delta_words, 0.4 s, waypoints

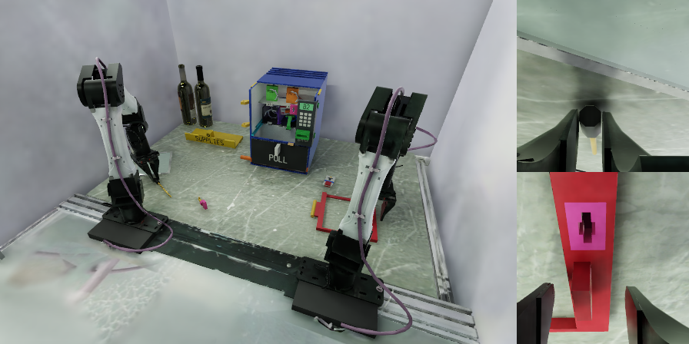R 348 595 625, 2 100 1, 96 -2 -29, 41. L -390 612 838, 15 98 -17, 75 0 66, 13. Camera 627, 0 58 82, 100 0 0

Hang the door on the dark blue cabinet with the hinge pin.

R left 4 down 6 near 3 tipnear 1 tipleft 1 close 1 L right 0 close 13
